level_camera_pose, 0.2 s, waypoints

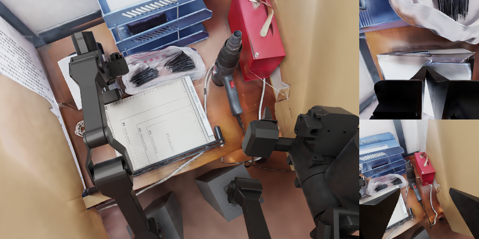R 201 404 106, 7 57 82, 100 1 -9, 86. L -255 739 332, -14 92 36, 31 38 -87, 0. Camera 809, 0 97 23, 100 0 0
R550601276507557582600501491086 L436685333486592536531538413000

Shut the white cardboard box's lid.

R551601276506558581600501492086
